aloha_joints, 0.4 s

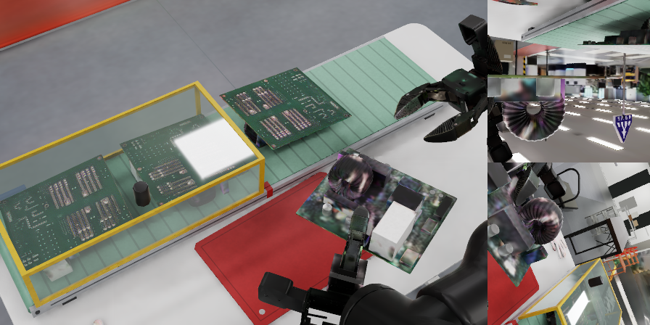R joints -25 -57 28 -96 -52 23 68, 423 -152 219, 2 96 -27, 93 -11 -34, 93. L joints 29 24 -15 -125 99 21 -4, 337 -7 176, 70 -72 -3, 3 -1 100, 2. Camera -175 512 1128, 57 -32 -76, -49 -87 0
[0.513, 0.421, -0.256, -2.184, 1.722, 0.360, -0.063, 0.02, -0.432, -0.995, 0.493, -1.675, -0.911, 0.399, 1.181, 0.99]

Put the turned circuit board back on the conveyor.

[0.359, 0.592, -0.225, -1.979, 1.843, 0.586, -0.233, 0.00, -0.545, -0.951, 0.595, -1.788, -0.747, 0.460, 1.166, 1.00]
